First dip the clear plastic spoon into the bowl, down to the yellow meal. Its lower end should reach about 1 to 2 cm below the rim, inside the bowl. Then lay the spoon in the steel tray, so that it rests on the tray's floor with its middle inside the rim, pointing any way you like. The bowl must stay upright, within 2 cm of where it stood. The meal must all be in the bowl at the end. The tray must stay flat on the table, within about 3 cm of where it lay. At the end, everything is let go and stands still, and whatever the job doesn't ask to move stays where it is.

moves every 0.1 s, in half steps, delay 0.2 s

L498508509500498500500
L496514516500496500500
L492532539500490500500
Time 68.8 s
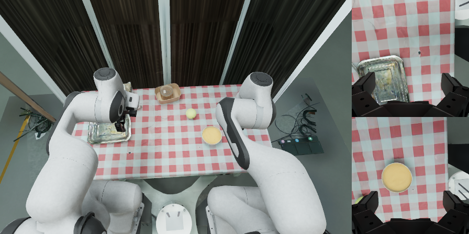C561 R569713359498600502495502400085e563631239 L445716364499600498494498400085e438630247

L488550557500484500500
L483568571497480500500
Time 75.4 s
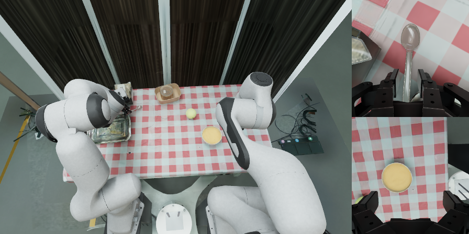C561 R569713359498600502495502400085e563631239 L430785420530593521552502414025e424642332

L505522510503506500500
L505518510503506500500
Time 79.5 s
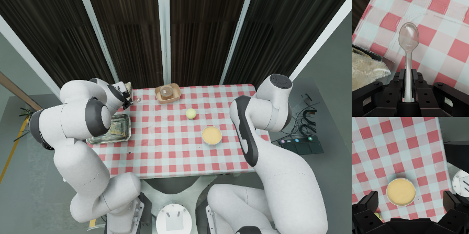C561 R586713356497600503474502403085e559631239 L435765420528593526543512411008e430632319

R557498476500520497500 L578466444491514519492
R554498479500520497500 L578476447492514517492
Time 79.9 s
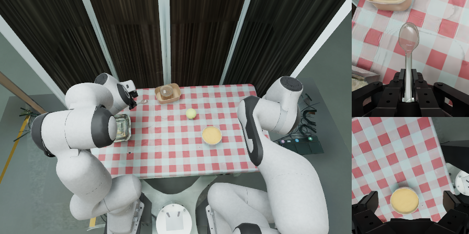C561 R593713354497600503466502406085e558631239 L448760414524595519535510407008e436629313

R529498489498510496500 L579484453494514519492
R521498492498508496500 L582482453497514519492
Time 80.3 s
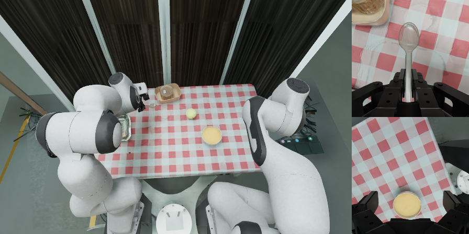C561 R595713353497600503463502407085e558631239 L459760410520597514527508404008e440628311

R514498494 L583480454498514517492
R514498494 L582480455499516518492
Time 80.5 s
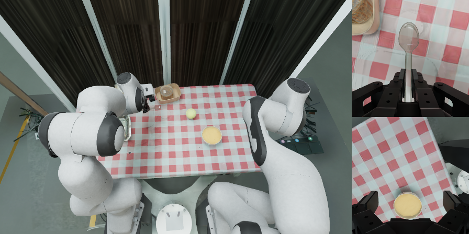C561 R595713353497600503462502407085e558631239 L466760407517598511523507403008e442628310

R514498494 L580482457499514518492
R511500494 L582482458499514518492
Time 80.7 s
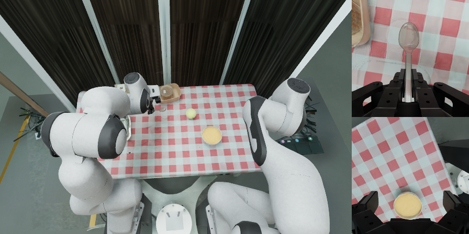C561 R596713353498600503462502408085e558631239 L474760404514599509517506402008e444627309

R505500494 L583480460499514518492
L582480464499514518492
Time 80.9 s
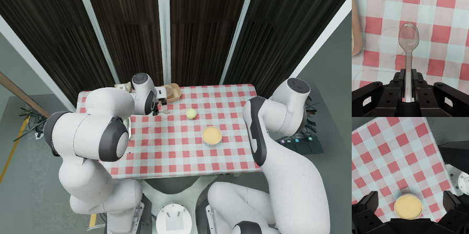C561 R597713353499600503461502408085e558631239 L481760401511599507513505401008e445627309

L584478468502516518492
L587478471502516518492
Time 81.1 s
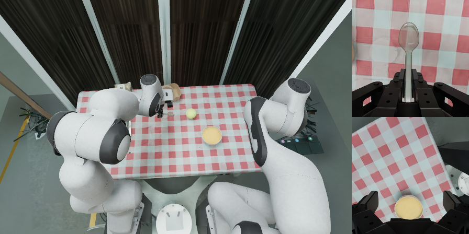C561 R597713353499600503461502408085e558631239 L486759398508600505510504401008e446627308

L585480472502514518492
L587482474501514517492
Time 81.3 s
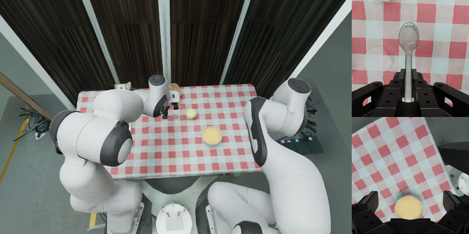C561 R597713353499600503461502408085e558631239 L494758395504600504504504400008e448627308

L590486476502514515492
L590492479502514515492
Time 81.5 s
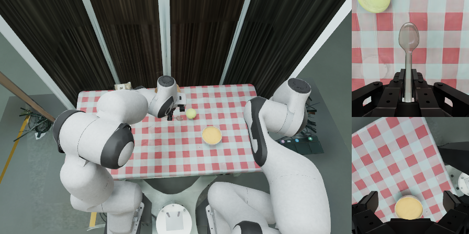C561 R597713353499600503461502408085e558631239 L499757392501600503501503400008e450627307

L593496482502516515492
L595500482502516515492
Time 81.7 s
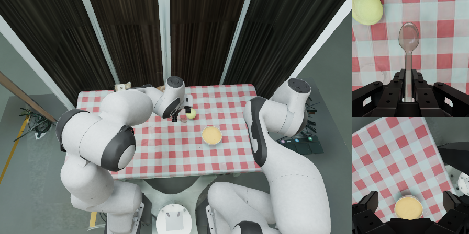C561 R597713353499600502461502408085e558631239 L505756390498600503496503400008e451627307

L595500482502514515492
L597500483502514515492
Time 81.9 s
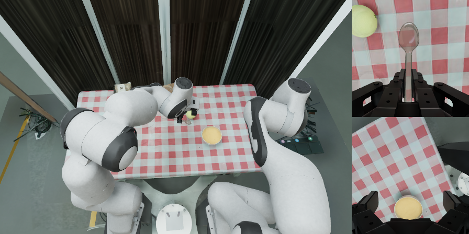C561 R597713352499600502461502408085e558631239 L511755387495600502492502400008e453628308

L598498482504514517492
L597498483505514515492
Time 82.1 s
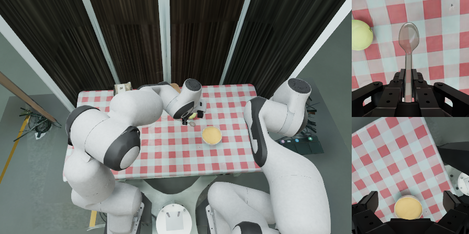C561 R597713352499600502461502408085e558631239 L518755385491600502487501401008e455629310

L593498485505514515492
L583500489506512514492
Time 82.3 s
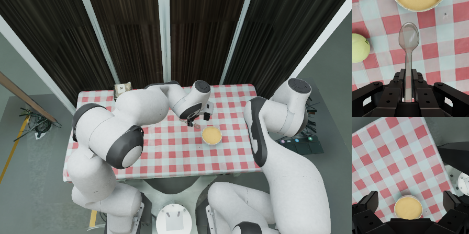C561 R597713352499600502461502408085e558631239 L525755382488599502483500401008e457631312

L571500494506510511492
L559500500507508510492
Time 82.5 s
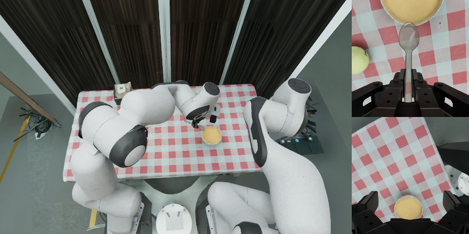C561 R597713352499600502461502408085e558631239 L531755380485599502479499402008e460632314

L548500504506506508492
L541498505507504507492
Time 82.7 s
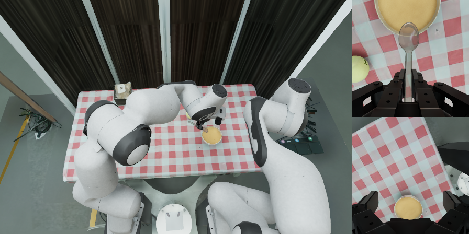C561 R597713352499600502461502408085e558631239 L535755379483598502477498403008e462633316

L536498506507502507492
L533498506509502505492
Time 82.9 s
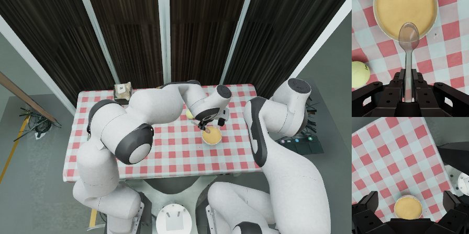C561 R597713352499600502461502408085e558631239 L538755378481598502475497403008e464635317

L528498504509502505492
L528498504509502505492
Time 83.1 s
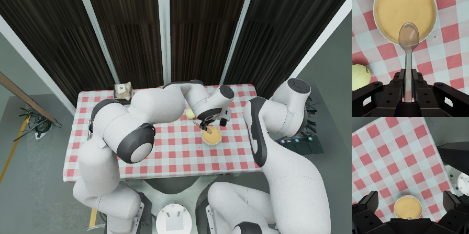C561 R597713352499600502461502408085e558631239 L540755378481598502474497403008e464635318

L527498503509502505492
L528498504509500505492
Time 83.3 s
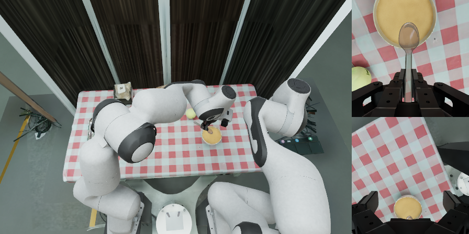C561 R597713352499600502461502408085e558631239 L541755377480598502473497404008e465636318

L523498505510500504492
L517498508510500504492
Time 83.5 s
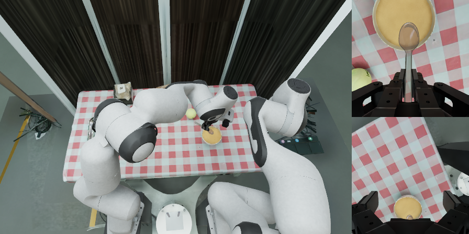C561 R597713352499600502461502408085e558631239 L542754377480598502473496404008e466636318

L513498509509500502492
L510498509509500502492
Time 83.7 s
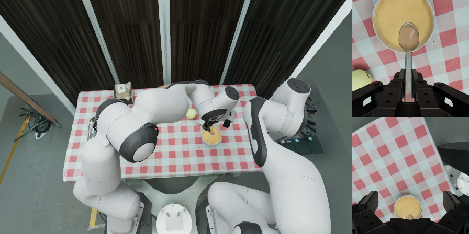C561 R597713352499600502461502408085e558631239 L543755376480598502473497404008e466636319

L510498509509498502492
L510498509509498502492
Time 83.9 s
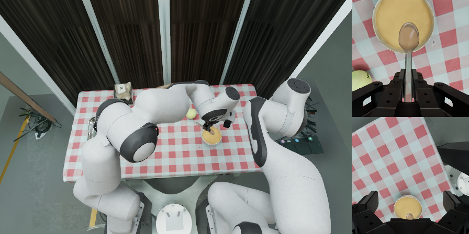C561 R597713352499600502461502408085e558631239 L543754377480598503473497404008e466636319

L510498507509500502492
L509500505
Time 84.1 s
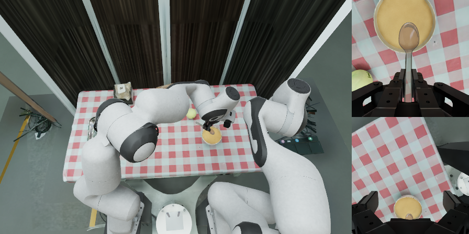C561 R597713352499600502461502408085e558631239 L543754377479598505473499404008e466637319

L504500501
hold
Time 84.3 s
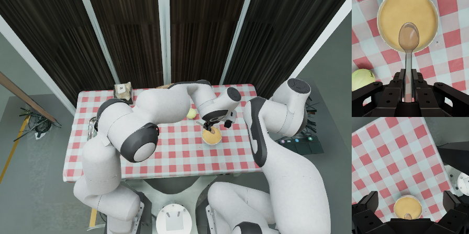C561 R597713352499600502461502408085e558631239 L544754378479598506473500404008e467637319

hold
L497500503
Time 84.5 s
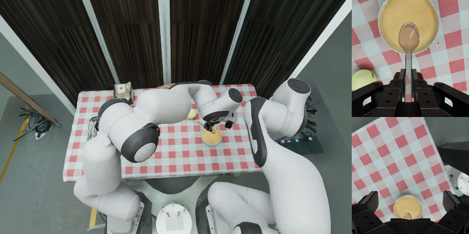C561 R597713352499600502461502408085e558631239 L544754377478597506473500404008e467637319

L497500503
L497500503
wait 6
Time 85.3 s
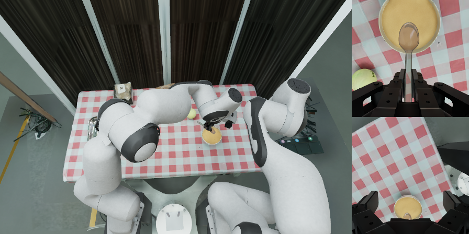C561 R597713352499600502461502408085e558631239 L544755378478597507473500404008e467637319

L500512500
L500524500
L501540499
L503552497
L506554497
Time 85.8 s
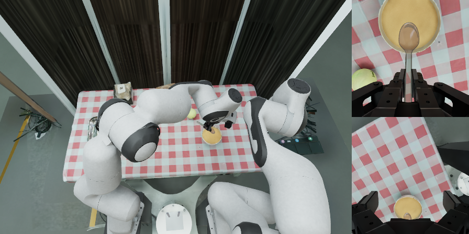C561 R597713352499600502461502408085e558631239 L543757378477597506473500404008e468638320

L507548495
L506538497
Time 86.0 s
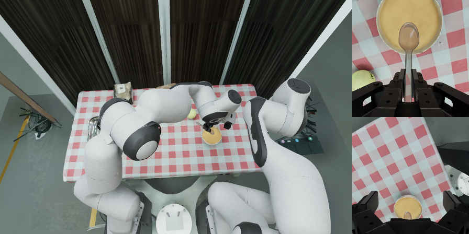C561 R597713352499600502461502408085e558631239 L543761378477597506473500404008e469639322

L506530497
L507524498
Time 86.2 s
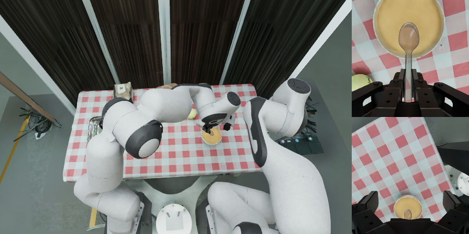C561 R597713352499600502461502408085e558631239 L544764378477597506473499404008e469640323

L507520498
L507520498
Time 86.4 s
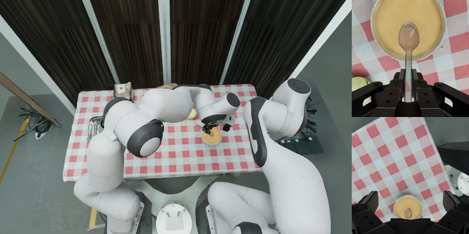C561 R597713352499600502461502408085e558631239 L544765378477597506473499404008e470641324

L506522497
L504518498
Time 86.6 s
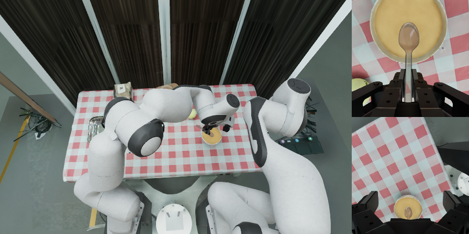C561 R597713352499600502461502408085e558631239 L544766378477597506473499404008e470641324

L504514498
L504508498
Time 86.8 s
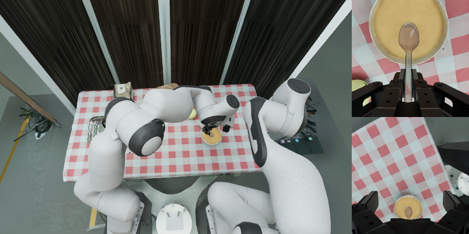C561 R597713352499600502461502408085e558631239 L544767378477597506473499404008e470642324

L504506498
L503504497
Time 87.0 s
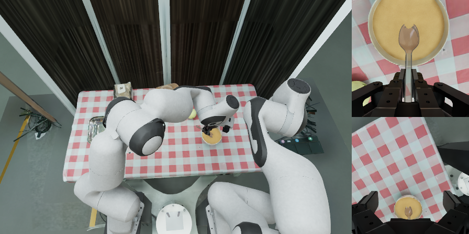C561 R597713352499600502461502408085e558631239 L544768378477597506473499404008e471642325

L501504496
L498502496
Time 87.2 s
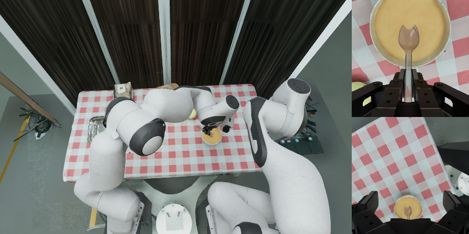C561 R597713352499600502461502408085e558631239 L544768378478597506473500404008e471642325

hold
hold
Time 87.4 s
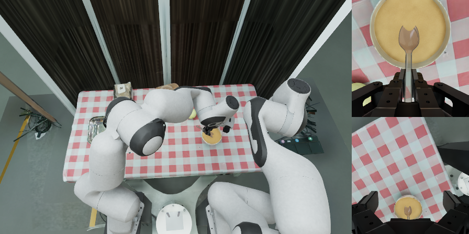C561 R597713352499600502461502408085e558631239 L545768378478597507473500404008e471642325

hold
hold
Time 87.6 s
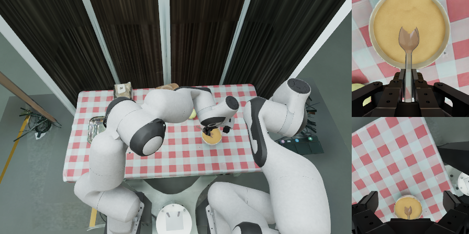C561 R597713352499600502461502408085e558631239 L545769378478597506473500404008e471642325

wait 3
L497486500
L497476500
L494448500499498499492
L493424499
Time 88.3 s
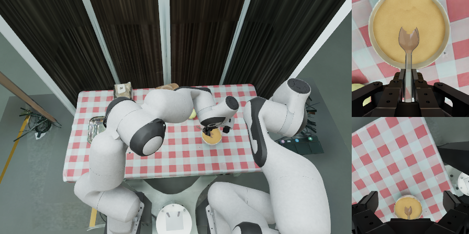C561 R597713352499600502461502408085e558631239 L545768378479597507473501404008e471642324

L460408499496494496492
L428400496493492490492
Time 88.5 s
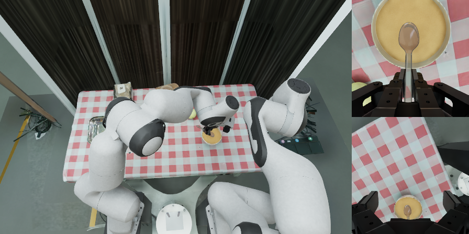C561 R597713352499600502461502408085e558631239 L545764379479597508474502404008e470640322

L401426496491494489492
L384456494491494489492
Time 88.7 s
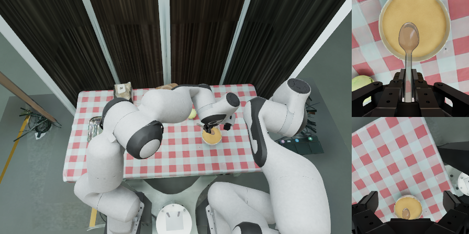C561 R597713352499600502461502408085e558631239 L543759380480598507476503403008e467638320

L389482491492496488492
L397500485491496486492
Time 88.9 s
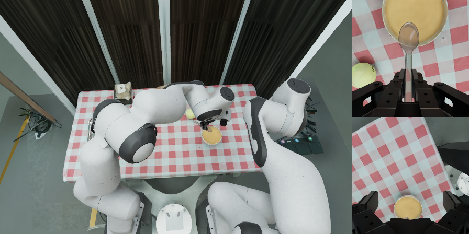C561 R597713352499600502461502408085e558631239 L532754381483598506478502402008e462633314

L405506486492496485492
L409504490494496486492
